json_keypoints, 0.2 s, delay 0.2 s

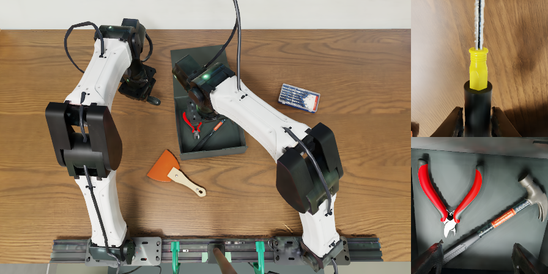R 367 26 101, 16 1 -99, 19 -98 2, 53. L 437 214 91, -1 -2 -100, 91 -41 0, 19. Camera 64 34 789, 33 0 -94, 0 -100 0
{"right": {"points": [347.3, 24.8, 219.4, 359.9, 61.8, 100.2, 374.1, -9.6, 101.8]}, "left": {"points": [439.0, 216.3, 210.7, 455.2, 205.9, 90.7, 419.7, 221.7, 90.8]}}

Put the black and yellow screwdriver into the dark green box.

{"right": {"points": [362.5, -38.3, 231.1, 366.2, 10.3, 113.4, 399.7, -68.3, 113.0]}, "left": {"points": [427.0, 190.8, 255.6, 441.1, 179.2, 136.6, 424.9, 190.8, 135.2]}}
